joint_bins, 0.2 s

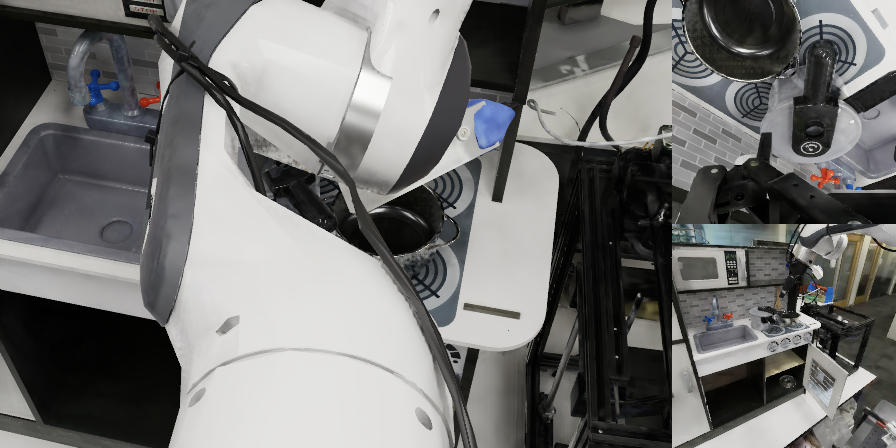R joints 6 1 -8 -101 18 121 -47, 655 44 178, 34 26 -90, -61 79 0, 88. Camera 63 -29 776, 64 6 -76, 8 -100 0

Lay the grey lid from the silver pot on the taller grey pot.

done
